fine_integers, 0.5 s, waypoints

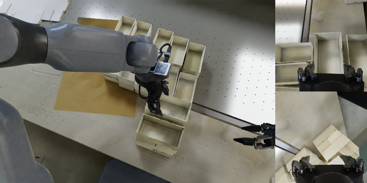R 432 -240 208, -7 78 -62, -77 35 53, 89. L 433 34 208, 2 -38 -93, -100 -4 0, 78. Camera 115 7 967, 39 16 -90, 38 -92 0
43175,-24024,20804,-11463,23086,11558,8923,43344,3357,20770,20547,-19680,4066,7773

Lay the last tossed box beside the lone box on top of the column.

43182,-24030,20797,-11480,23071,11569,8940,43003,3412,19859,20553,-19681,4039,8940
